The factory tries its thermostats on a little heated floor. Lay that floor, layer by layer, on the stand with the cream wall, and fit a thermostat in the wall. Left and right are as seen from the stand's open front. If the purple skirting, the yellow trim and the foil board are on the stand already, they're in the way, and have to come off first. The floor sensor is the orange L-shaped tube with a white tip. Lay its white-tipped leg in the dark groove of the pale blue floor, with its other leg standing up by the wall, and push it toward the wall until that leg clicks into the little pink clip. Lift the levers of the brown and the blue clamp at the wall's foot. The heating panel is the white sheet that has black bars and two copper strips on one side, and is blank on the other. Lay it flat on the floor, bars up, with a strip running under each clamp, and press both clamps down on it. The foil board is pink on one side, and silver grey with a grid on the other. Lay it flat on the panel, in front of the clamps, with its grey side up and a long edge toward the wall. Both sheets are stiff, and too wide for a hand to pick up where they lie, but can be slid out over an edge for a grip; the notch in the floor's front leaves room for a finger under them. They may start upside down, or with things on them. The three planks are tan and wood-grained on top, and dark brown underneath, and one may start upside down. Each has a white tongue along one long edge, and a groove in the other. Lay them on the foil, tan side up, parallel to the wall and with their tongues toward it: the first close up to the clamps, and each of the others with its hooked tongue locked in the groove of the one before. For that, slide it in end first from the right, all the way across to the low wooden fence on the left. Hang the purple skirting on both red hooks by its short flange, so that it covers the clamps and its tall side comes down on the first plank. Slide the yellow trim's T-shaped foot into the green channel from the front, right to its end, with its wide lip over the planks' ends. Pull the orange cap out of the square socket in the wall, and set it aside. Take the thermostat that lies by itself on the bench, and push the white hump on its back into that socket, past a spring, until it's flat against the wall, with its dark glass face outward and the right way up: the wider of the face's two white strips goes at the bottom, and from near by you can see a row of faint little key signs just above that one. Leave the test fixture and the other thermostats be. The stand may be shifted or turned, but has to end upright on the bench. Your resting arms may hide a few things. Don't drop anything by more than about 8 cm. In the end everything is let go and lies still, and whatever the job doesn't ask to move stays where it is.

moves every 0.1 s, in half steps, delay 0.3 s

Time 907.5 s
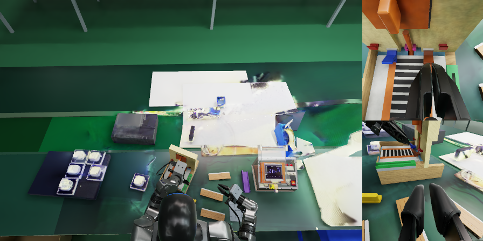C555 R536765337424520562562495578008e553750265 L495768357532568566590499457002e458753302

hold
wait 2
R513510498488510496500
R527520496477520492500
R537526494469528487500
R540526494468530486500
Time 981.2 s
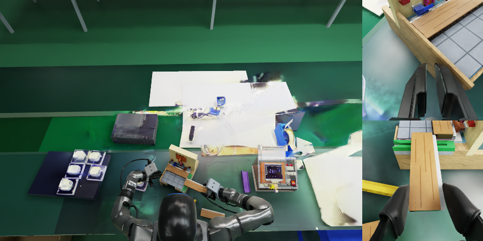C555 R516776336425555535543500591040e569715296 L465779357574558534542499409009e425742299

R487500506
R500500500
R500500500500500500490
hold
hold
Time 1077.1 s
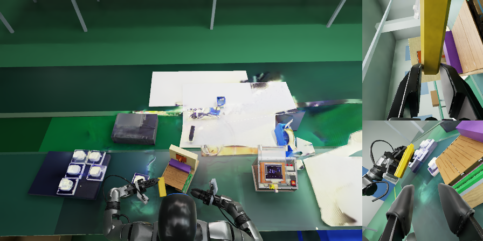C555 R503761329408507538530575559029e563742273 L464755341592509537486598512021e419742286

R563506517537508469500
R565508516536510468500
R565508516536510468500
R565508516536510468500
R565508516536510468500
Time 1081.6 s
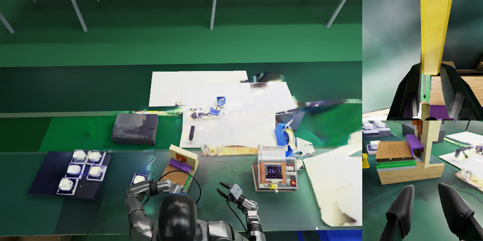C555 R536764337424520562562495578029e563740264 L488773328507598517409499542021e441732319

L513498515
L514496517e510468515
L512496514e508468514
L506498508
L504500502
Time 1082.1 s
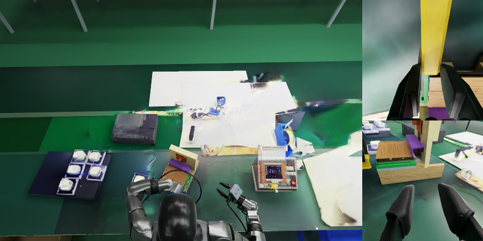C555 R536764337424520562562495578029e563740264 L489774329506599516409499542021e442730320

L505494507
L506494508
L506494508
L505494507
L503496505
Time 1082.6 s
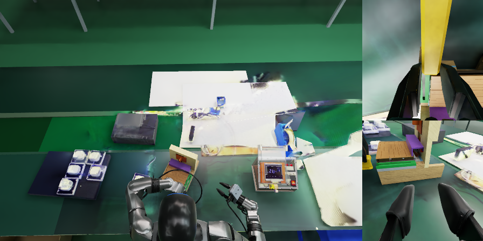C555 R536764337424520562562495578029e563740264 L489775329506599516409499542021e443726321

L502496503
L502498503
hold
hold
hold
hold
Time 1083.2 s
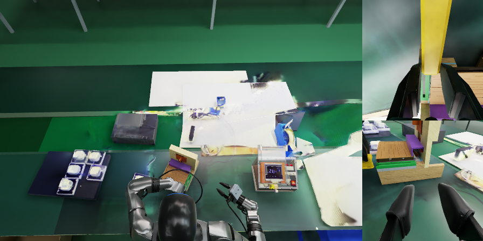C555 R536764337424520562562495578029e563740264 L490774330506598517409498542021e443726322

L503498500500500497490
L505498504502500496490
L504498502
Le500490503
L503500505e502482506
L501502509
L501506509
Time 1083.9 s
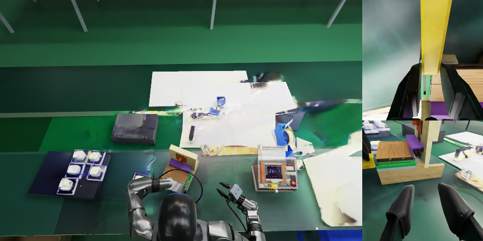C555 R536764337424520562562495578029e563740264 L491773331508598519409499542021e443726322

L503506508
L505504511
L504504512e510482508
L502502510e509480506
L502502510
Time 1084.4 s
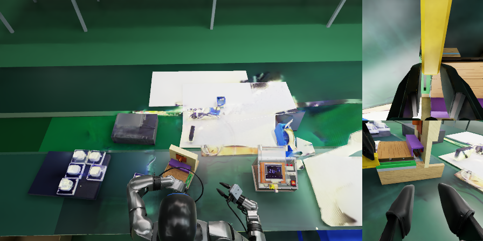C555 R536764337424520562562495578029e563740264 L492773334508598520409499542021e445723323

L505500514
L505500514
L501500509
hold
hold
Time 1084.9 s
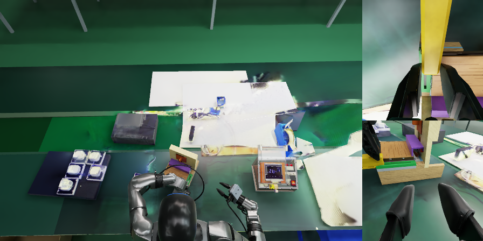C555 R536764337424520562562495578029e563740264 L493774336508598519410499543021e447721324

hold
hold
L501500504
L504500509
L505500514
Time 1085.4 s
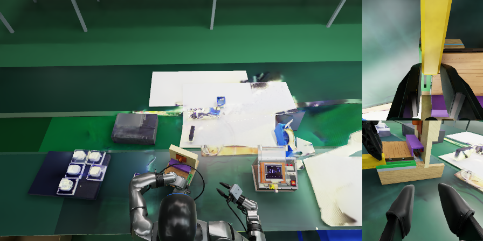C555 R536764337424520562562495578029e563740264 L493774337508598519410500543021e447721324

L506500515
L506500515
L505500514
L505500514
L504500517
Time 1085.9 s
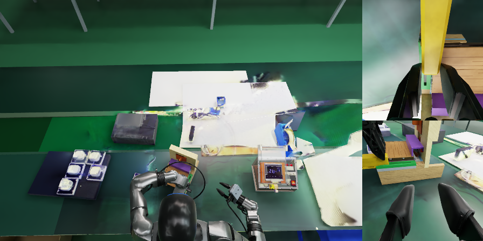C555 R536764337424520562562495578029e563740264 L494774339508598519409499542021e449720324

L506500515
L506500515
L504500517
L504500517
L504500517
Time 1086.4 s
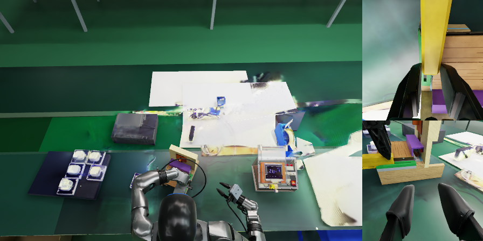C555 R536764337424520562562495578029e563740264 L496774342508598518409500542021e451719325

L505500518
L504500517
L504500517
L504500517
L504500517
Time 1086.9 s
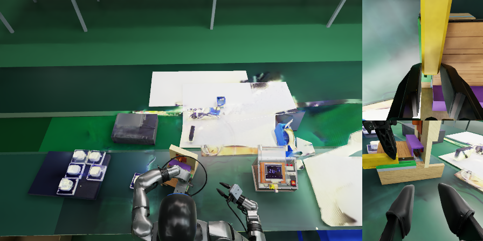C555 R536764337424520562562495578029e563740264 L497774345508598518409500542021e454719325

L504500517
L505500518
L504500517
L504500517
L505500518
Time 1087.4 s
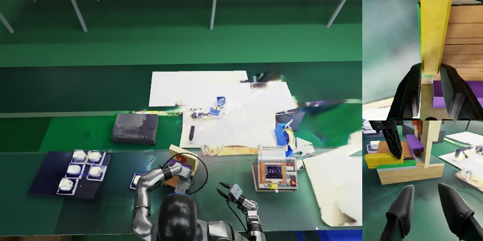C555 R536764337424520562562495578029e563740264 L498774348508598518409500542021e457718325

L504500517
L504500517
L504500517
L504498517
L501500512
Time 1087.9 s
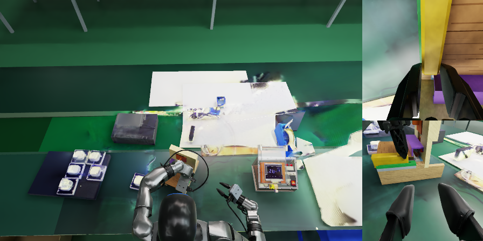C555 R536764337424520562562495578029e563740264 L500774351508598518409500542021e461718325

L500500507
L500498507
L500498507
L500498507
L500498507
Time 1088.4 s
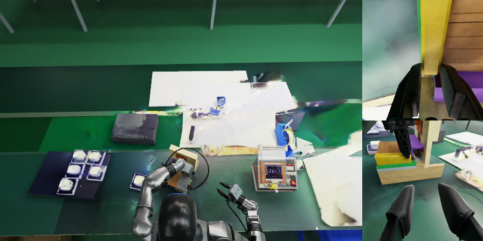C555 R536764337424520562562495578029e563740264 L500774352508598517409500542021e463717325

L500500500500500500490
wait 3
L500500500500500500515
L498500501500500500515
L498500501500500500512
hold
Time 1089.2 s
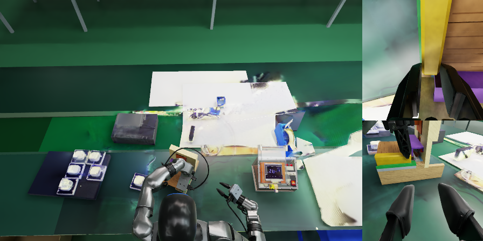C555 R536764337424520562562495578029e563740264 L500774352508598517409500542021e463717325

hold
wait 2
L497482495
L496464491
L498450480
L499448474
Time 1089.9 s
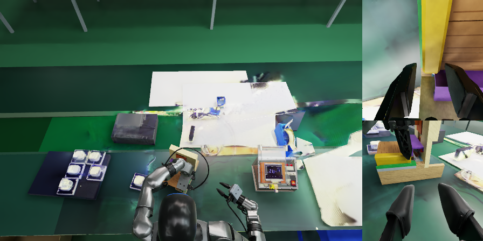C555 R536764337424520562562495578029e563740264 L500773353508598518409500542034e463717325

L502466479
L507484485
L507494495
L506496498
L504496499
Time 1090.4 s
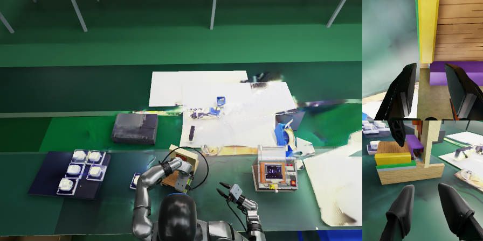C555 R536764337424520562562495578029e563740264 L498765350507598518410499543034e458713326

L506496498
L503498498
hold
hold
hold
hold
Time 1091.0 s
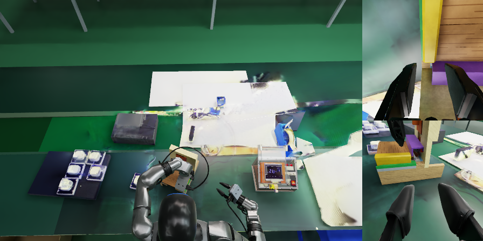C555 R536764337424520562562495578029e563740265 L499765349508598517410500543034e458713326

R484510526495502496500 L491482511504500499500
R470518551491502491500 L481466525509498496500
R457526564486500488500 L474454533512500496500
R470524541486500490500 L483468521508502497500
R470528541486502490500 L483468521509502499500
R467528550486502490500 L478462528510500498500
R459528563486502488500 L472454537512500496500
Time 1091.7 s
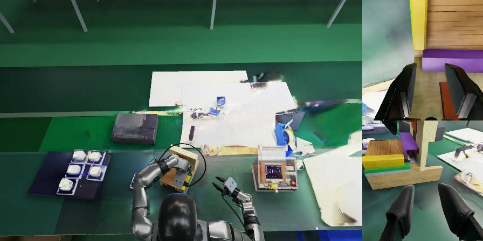C555 R531766345425525561562495578029e563742272 L496759353510597522409500541034e455710326

R473530541486502490500 L481468525509500499500
R473530541486502490495 L479472529507500500500
R466528553486502490495 L476470536509500499500
R460528562486502488500 L471466545509498499500
R474528543488502489500 L475476534507498500500
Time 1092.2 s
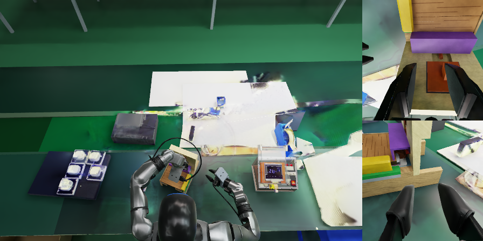C555 R524770356428535560563497578028e561744284 L492751359512595528409500542034e452705325

R480526534489502491494 L484490519504498502495
R480518534491500491494 L492498506501500502495
R476514536494500492500 L495498503
R482514530494500492500 L495498503
R484510523495500493500 L495500503
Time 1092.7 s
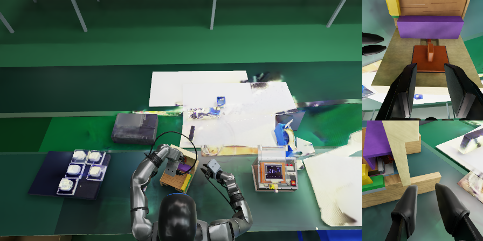C555 R518774367431544557564500577021e556745295 L488746365514594532409500541031e453703325

R488506521 L497500502
R485504518 L497500502
R485502518499498496500
R484498519
R484498519499498496500
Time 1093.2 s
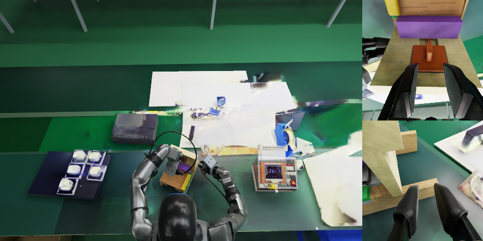C555 R515777372433549556564501577019e552744302 L488746365514594532409499541030e453703325

R488498514
R491496509500498497489
R492494506502498499489
R489492505503498500495
R489490505
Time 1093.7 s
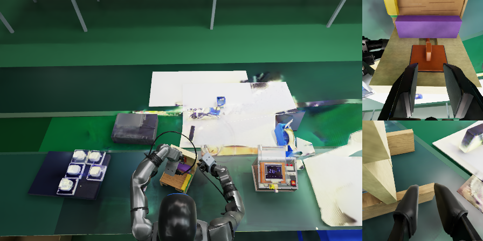C555 R514778375435552555565501576016e550744305 L488746365513594532409499541030e453703325

R493492505
R495494503
R497498502
hold
hold
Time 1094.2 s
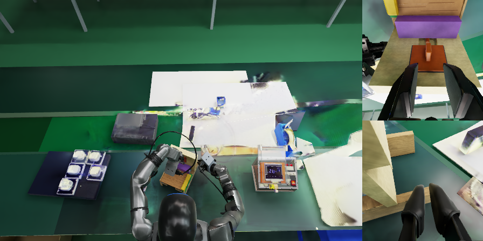C555 R513778375434551555564500577007e550744305 L488746365513594532409499541030e453703325

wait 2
R500512500 L505522507
R502526499 L508544511502500499500
R503528498499500498500 L508556514
R505524494496500498500 L506552513
R505514494 L506532508
R503514493496500498500 L501516504
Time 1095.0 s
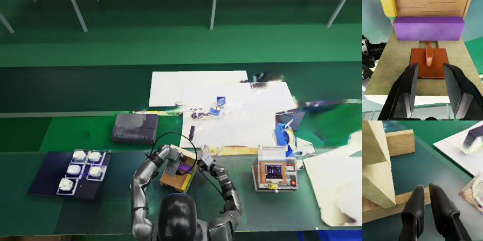C555 R513780375434551555564500577007e549744306 L488751366513594532409499541030e453705325

R504518492 L500506500
R505522489493500497500 L502506499500498500470
R506528488490500497500 L502506499500498500470
R509534484489502495500 L500506497500500500485
R509538481487502495500 L500506497497500500493
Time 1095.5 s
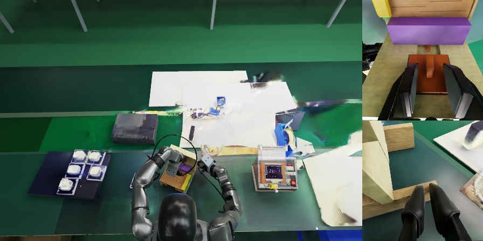C555 R513782375434552555564500577007e548745306 L489755367514593534409499541023e454707326

R508542480487502495500 L499506498497498500493
R511546478484504494500 L499506498498500501493
R511546478484504494500 L499506498
R510550476483504493500 L500506497
R510554473483504493500 L500506497
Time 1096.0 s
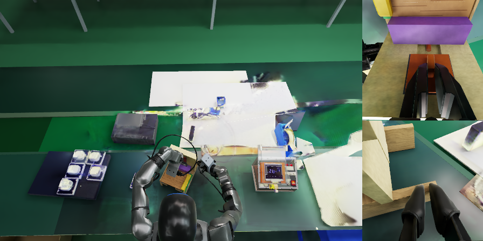C555 R513782375433551555563499577007e548745306 L489755367514593534409499541008e454708326

R510554473483504493500 L500504497
R510554473480504492500 L499504498
R512554472480504492500 L499506498
R511554470480504492500 L499506498
R511554470480504492500 L500504497
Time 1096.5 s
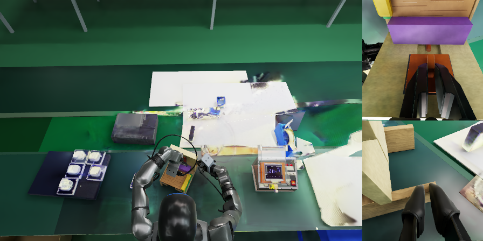C555 R513782376433550555563499578007e548745306 L489755367514593534409499541008e454708326

R511554470480504492500 L500504497
R511554470480504492500 L499506498
R512554472480504492500 L499506498
R511554470480504492500 L499504498
R511554470480504492500 L496504491
R511554470481504494500 L493500483
R511554470481504494500 L489500474
R511554470481504494500 L487500470
R511554470480504492500 L488500472
R513554469480504492500 L490500475
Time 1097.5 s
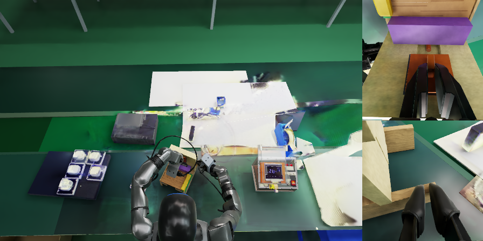C555 R513782376433550555563499578007e548745306 L489755367514593535408499540008e452708326

R513554469480504492500 L491500480
R511554470480504492500 L499492484
R513554469480504492500 L500492486
R513554469480504492500 L502492486
R511554470480504492500 L504492492
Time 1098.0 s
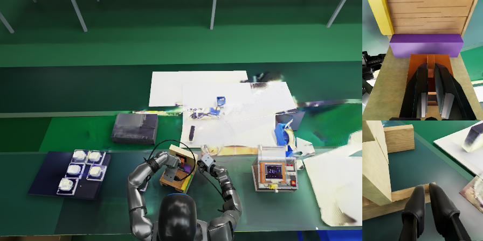C555 R513782376433550555563499578007e548745306 L486756361512594533409497541008e447709325

R514554471480504492500 L505490497
R513554469480504492500 L504490499
R511554470480504492500 L504490499
R511554470480504492500 L506492501
R513554469480504492500 L506492501
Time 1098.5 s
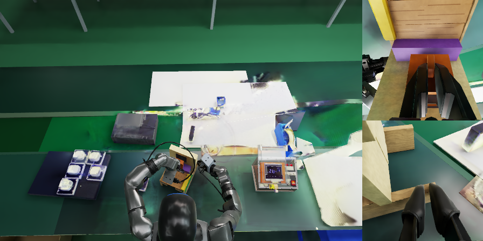C555 R513782376433550555563499578007e548745306 L485756359512594533409497541008e444709324

R513554469480504492500 L503492500
R511554470481504494500 L503494500
R513554469481504494500 L501496502
R513554469481504494500
R513554469480504492500
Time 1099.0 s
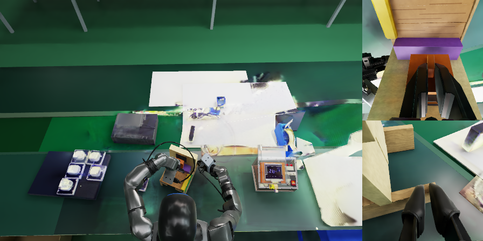C555 R513782376433550555563499577007e548745306 L485756359513594533409498541008e444709324

R513554469480504492500
R513554469480504492500
R513554469480504492500
R514554471480504492500
R510542476484502494500 L474502484499488498493
R507530483488502496500 L449504470494476499493
R507526485490502497500 L446506462490472497493
R506516491493502497500 L451508458490474497493
R504506495496502498500 L441512458490470497493
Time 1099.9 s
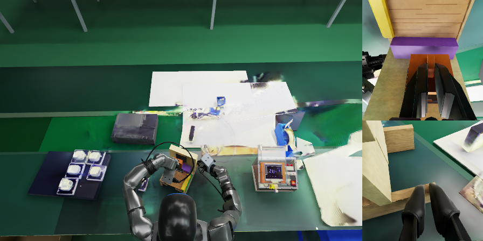C555 R513782376433550555563499577007e548745306 L482755359511593534407498536008e441709323

R503502498497502500500 L445514460490472497493
R503488498 L446520462492472496493
R503472498 L442526463492472496493
R503462498 L439526465493472497493
R503474498 L443528467494472499493
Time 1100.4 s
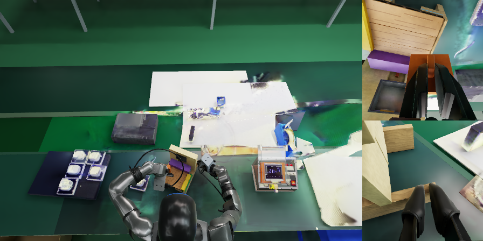C555 R513782376434551555564499577007e548744306 L468757351505595531401501515008e428710316

R504490499 L440532466494472499493
R504498499 L438536468496472498493
R507500500 L437538469496472498493
R506500501 L434538468496470501493
R506500501 L434538468496470501493
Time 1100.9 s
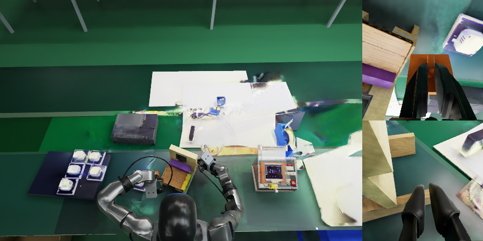C555 R513777375434552554563499578007e550743306 L454763343500596527400502492008e419711307

R504500499 L433540467496470501493
R504502499 L431542465494470499493
L431540465493472500493
L430540466493470500493
L426542464494468502493
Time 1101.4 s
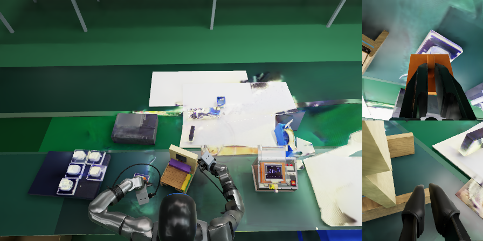C555 R513777376434552555564500577007e550743306 L439770337495597525405503469008e413710297

L428542463494468502493
L426542461494470502493
L424542461492468503493
L428538463492470503493
L448538471494480502493
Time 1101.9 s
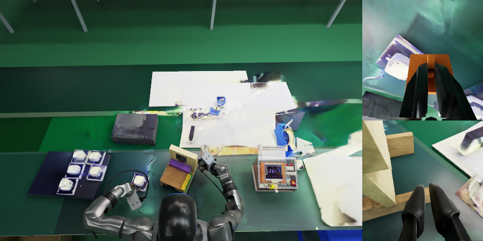C555 R514777376434552555564500577007e550743306 L425777331491597520414503448008e411708291

L466540475494486502493
L481530479494492502493
L486518480494496502493
L489518481
L491526480494498502493
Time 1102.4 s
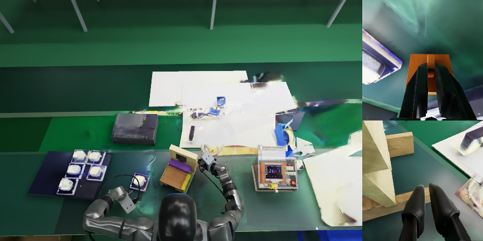C555 R514777376434552555564500577007e550743306 L415784327488598517423502436008e411709289

L491522480495498503493
L490514482495498503493
L490510482
L492510481494500502493
L492510481494500502516
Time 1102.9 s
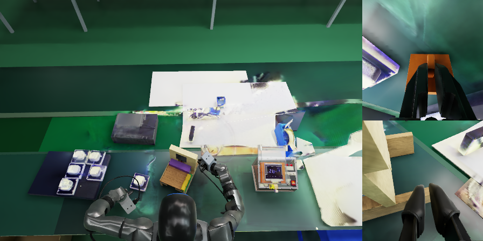C555 R514777376434552555564500577007e550743306 L415787327488598517424502435008e411711290

L492510481494500502516
L494508485497500502512
L496504491
L498502494
hold
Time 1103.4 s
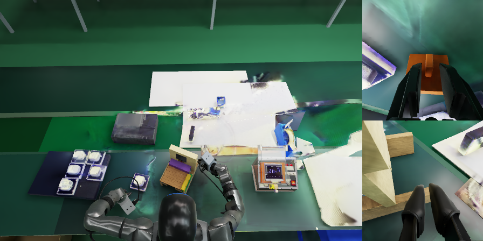C555 R514777376434552555564500577007e550743306 L414787326487598516424501435022e411711290

hold
L499484498
L500474497
L504468499
L508480501
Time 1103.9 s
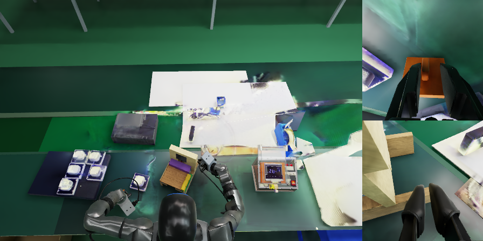C555 R514777376434552555564500577007e550743306 L413788325486598516424500435022e411710290

L508484501
L508484501
L507480503
L507480503
L506480501
